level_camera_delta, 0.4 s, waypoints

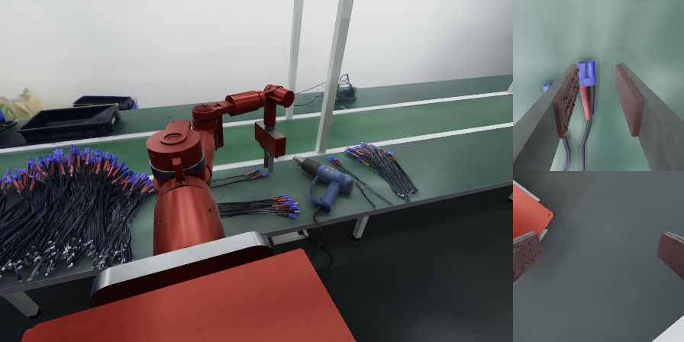R 432 452 -353, 14 99 -1, 83 -13 -55, 94. L 48 560 812, 0 100 0, 44 0 -90, 28. Base. Head 72 34. Camera 609, 0 58 81, 100 0 0

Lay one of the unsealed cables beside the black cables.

R500500500500500500500 L573499383499529500499 B500500500 E500500
